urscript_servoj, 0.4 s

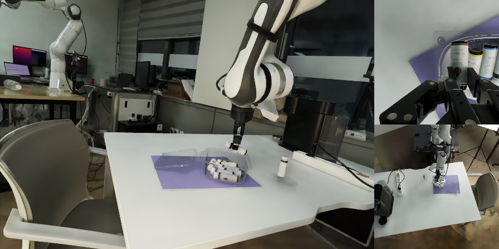R joints 22 36 -21 -120 -2 171 -53, 652 -8 103, 30 -18 -94, -82 45 -35, 23. Camera -5 384 302, 94 -29 -20, -26 -96 13
servoj([0.3841, 0.6282, -0.3590, -2.0966, -0.0380, 2.9861, -0.9273])
rq_move(190)

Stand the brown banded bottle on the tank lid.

servoj([-0.3062, 0.4731, 0.2118, -2.0857, 0.3210, 2.6902, -1.5716])
rq_move(255)
